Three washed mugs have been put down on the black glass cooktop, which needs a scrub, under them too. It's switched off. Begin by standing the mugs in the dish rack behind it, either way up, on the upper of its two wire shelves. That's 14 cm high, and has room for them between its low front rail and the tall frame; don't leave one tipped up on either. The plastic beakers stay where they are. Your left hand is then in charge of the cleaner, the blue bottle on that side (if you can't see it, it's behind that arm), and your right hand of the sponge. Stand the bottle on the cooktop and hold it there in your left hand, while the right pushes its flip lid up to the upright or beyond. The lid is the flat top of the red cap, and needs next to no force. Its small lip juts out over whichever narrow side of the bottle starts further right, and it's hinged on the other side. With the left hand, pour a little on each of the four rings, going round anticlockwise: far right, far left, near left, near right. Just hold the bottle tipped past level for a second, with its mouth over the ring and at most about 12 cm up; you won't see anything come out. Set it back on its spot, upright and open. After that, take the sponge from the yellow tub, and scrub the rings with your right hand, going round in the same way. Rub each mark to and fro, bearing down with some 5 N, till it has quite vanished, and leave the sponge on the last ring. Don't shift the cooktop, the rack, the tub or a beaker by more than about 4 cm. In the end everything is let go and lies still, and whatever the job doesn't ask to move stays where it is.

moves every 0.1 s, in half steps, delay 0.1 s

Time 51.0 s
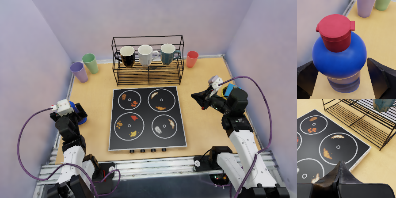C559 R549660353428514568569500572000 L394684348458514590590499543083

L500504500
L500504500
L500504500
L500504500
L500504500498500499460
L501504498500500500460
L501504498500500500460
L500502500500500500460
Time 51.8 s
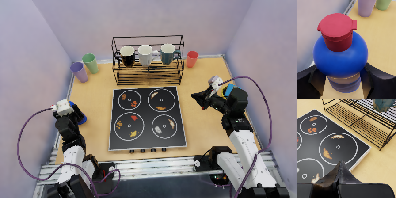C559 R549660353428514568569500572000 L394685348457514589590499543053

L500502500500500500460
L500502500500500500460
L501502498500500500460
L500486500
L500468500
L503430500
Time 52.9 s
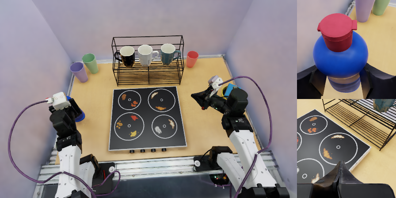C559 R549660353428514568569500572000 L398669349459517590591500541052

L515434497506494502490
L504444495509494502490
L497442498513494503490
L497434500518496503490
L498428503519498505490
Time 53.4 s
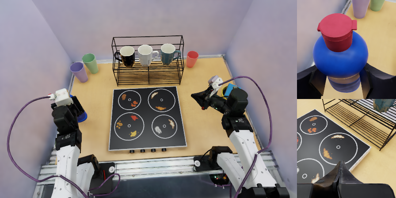C559 R549660353428514568569500572000 L400670348458524587590502543052

L499426504522500504490
L501430506521500506490
L501450506515500504490
L501474506509500502490
L501490506
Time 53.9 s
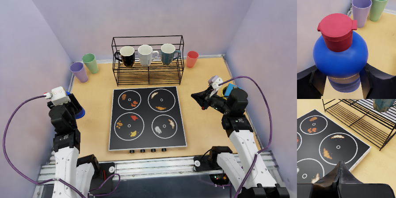C559 R549660353428514568569500572000 L400661348457516589590500544052

L499498504
L499500504
hold
hold
hold
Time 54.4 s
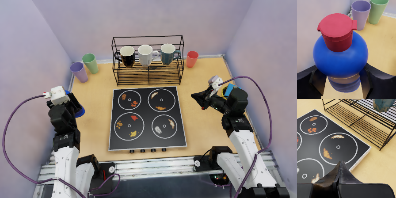C559 R549660353428514568569500572000 L399661348457514589590500544052

hold
L500504500
L500504500
L501504498
L501504498
R478500496486498512500 L536506503500512500490
R458498493473498525500 L569506505500524500490
R426494488450498545500 L624510510500542500490
R407490486432500561500 L655516509497552500490
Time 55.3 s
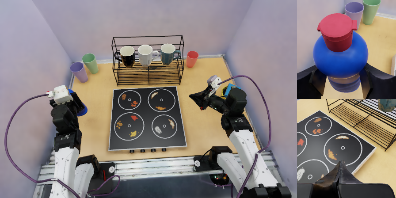C559 R543660351424515564565512575000 L409658350467511594594499533052

R400486488419504572500 L673530508493558499490
R401478491416508576500 L673544508489558501490
R401472494413510579500 L669548510488554503490
R399466493415512584500 L667542513489554504490
R397468496412512584500 L670532515495556504490
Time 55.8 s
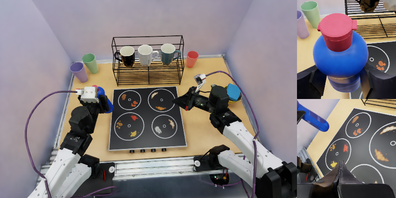C559 R522660346416515552546570554000 L447660352512512599599499488052

R395474495411512585500 L672522517499556502490
R397484509417510578500 L669510517504554498490
R399486523424512572500 L669494517509554495490
R422480536445514558500 L636498514512540491490
R443468542463514547500 L603508514515526491490
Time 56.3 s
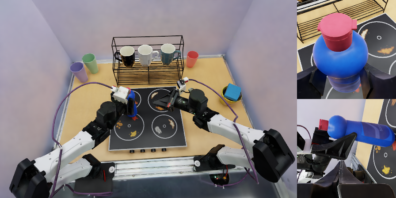C559 R499663346412511547515599506000 L479672355543521588590500456052

R474450533485514536500 L557512508515512491490
R489440524499510527500 L526516505512504491490
R499448512505508519500 L504514501508500496490
R501462506506506515500 L497510498
R500472503504506511500 L497506498
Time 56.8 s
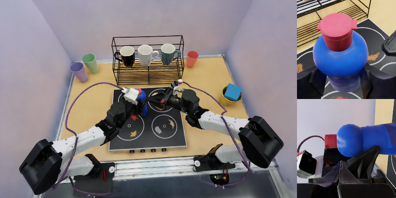C559 R496659350414505550504600498000 L487673357549514586587499451052

R500474503505504509500 L495510496
R502480501504504508500 L496516495
R502486501504502505500 L495518494
R502492501 L494518495
L495512496
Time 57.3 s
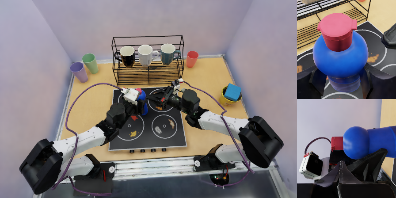C559 R496656350415500552500600499000 L487674356549514586587499451052

L497506500
L497506500
L497506500
L497506500
L498506499
L498506499
L498506499
L498506499
L498506499
L498506499
R491502505 L498506499
R480502512 L498506499
R470500520 L498506499
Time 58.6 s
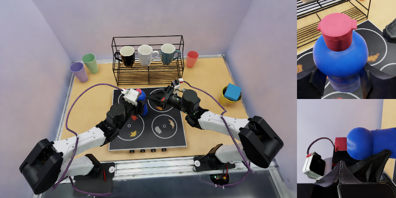C559 R495656350415500552500600500000 L487674356549513586587499451052

R462498526 L498506499
R470498522 L498506499
R484496518 L498506499
R491498511 L498504499
R495496509 L498504499
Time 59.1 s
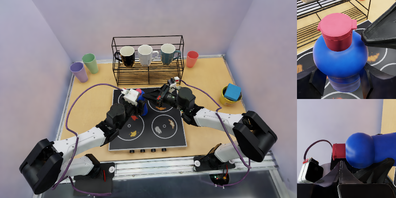C559 R491657352414501551500600499000 L487674356549513586587499451052

R495496509 L498504499
R495496509 L498504499
R495496509 L498504499
R496498505 L498504499
L498504499
L498504499
